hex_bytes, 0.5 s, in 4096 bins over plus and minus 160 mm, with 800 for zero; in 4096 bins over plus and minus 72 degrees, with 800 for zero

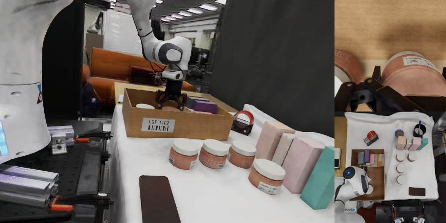R 63 292 892, 0 100 0, 96 0 27, 89. Camera 347, 6 31 95, 98 -19 0

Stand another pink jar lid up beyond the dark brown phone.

7FB7FF7F48008008007A4
